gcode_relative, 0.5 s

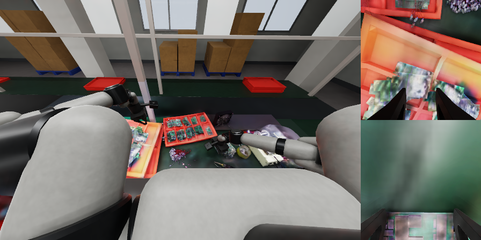R 412 -203 14, 0 0 -100, 94 33 0, 65. L 458 257 250, 5 -19 -98, -96 -27 0, 29. Base. Camera 63 61 669, 70 -1 -72, 0 -100 1

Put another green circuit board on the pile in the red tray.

T1 G91 G1 X-3.4 Y8.5 Z43.3 A3.1 B-0.3 C-0.6 S57.8
T2 G91 G1 X0.0 Y0.0 Z0.0 A0.0 B0.0 C0.0 S29.6
